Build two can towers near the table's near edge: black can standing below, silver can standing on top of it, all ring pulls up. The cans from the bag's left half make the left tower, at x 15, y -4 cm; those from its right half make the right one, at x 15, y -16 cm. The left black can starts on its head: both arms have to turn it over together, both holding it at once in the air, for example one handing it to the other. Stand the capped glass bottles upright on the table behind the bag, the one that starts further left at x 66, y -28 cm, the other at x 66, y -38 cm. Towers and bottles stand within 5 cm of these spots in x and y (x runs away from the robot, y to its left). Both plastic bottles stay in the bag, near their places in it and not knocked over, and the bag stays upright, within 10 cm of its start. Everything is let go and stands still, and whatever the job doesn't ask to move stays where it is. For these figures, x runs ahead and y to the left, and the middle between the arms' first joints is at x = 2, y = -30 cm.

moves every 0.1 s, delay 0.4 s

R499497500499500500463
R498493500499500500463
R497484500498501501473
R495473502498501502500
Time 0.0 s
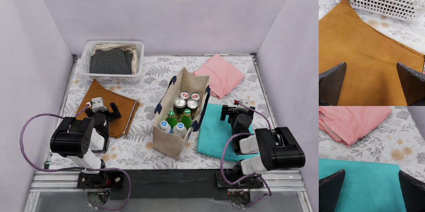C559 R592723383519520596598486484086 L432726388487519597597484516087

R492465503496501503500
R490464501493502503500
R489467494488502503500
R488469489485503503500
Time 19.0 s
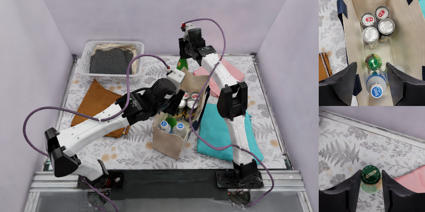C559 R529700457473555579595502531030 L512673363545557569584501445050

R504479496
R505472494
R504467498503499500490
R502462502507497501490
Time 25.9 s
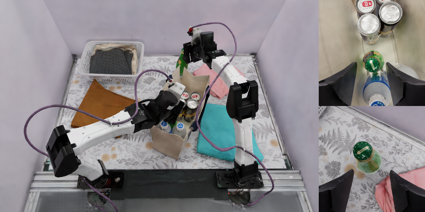C559 R536703453458553574588503548057 L513692362543561567583502444050

R500429490516500506500 L500507504502499497500
R506431480514502505500 L499510503
R510426475515503506500 L498510503
R511426473515504506500 L498508503
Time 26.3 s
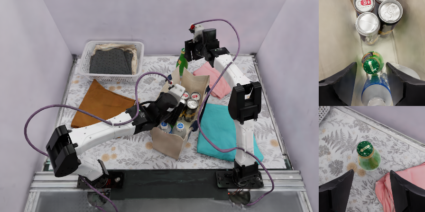C559 R537697451458552574588503548057 L513694362544560567583502444050

R504435483515502506500 L498505503
R504442484514502506500 L497502503
R505450481513503506500 L496500503
R509455473511504506500 L496500503
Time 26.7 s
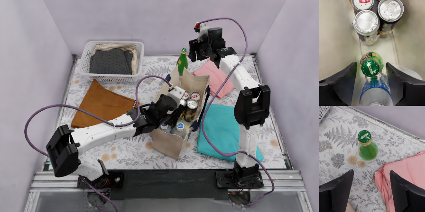C559 R542688442461553576590502544057 L514698363545559567583501444050

R505453481512503506500 L496500502
R505445482515503506500 L496500502
R506447481515504506500 L496500502
R510454473513504505500 L496500502
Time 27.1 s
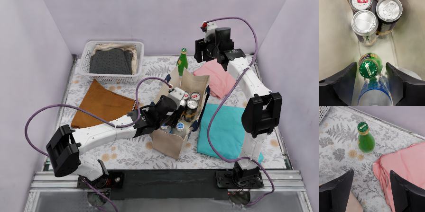C559 R548682433465552578591501541057 L514699362546558567583500444050

R505456482513503506500 L496500502
R506454482514503506500 L496500502
R507457481514504506500 L496500501
R510462473512505505500 L496500501
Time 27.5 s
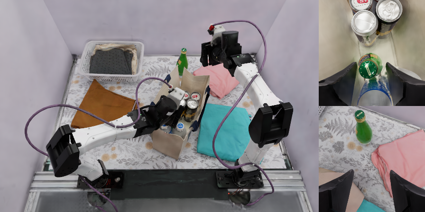C559 R553678424469553579593500536057 L514699362546558567583500444050

R506461482512503505500 L497499501
R506458482513503505500 L498499501
R508460481513504505500 L498499501
R511466474511505505500
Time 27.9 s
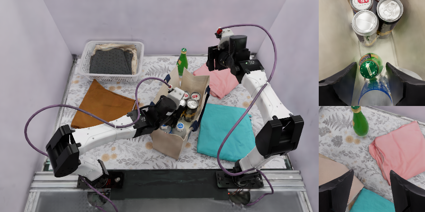C559 R559674414474553581595500531057 L514699363546558568583500444050

R507466482512503505500
R507463482513503505500
R508465481512503504500
R511470474510504504500
